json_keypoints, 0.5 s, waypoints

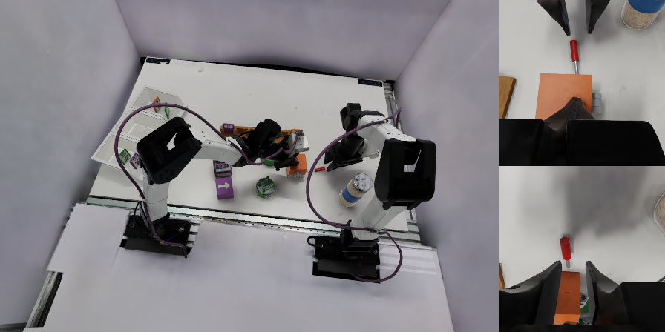R 282 -251 53, -2 -5 -100, -95 -30 3, 26. L 260 -127 89, 15 -89 -43, -99 -17 -1, 0. Camera -198 5 891, 47 3 -88, 11 -99 2
{"right": {"points": [283.7, -244.9, 172.9, 303.7, -244.3, 52.3, 260.1, -258.3, 53.8]}, "left": {"points": [241.4, -20.2, 140.8, 250.0, -128.4, 88.5, 269.8, -125.1, 88.7]}}

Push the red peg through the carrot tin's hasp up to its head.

{"right": {"points": [291.6, -242.9, 169.4, 317.0, -247.3, 50.0, 272.9, -260.5, 50.0]}, "left": {"points": [235.1, -11.2, 126.6, 239.9, -114.3, 64.7, 259.6, -111.0, 63.9]}}
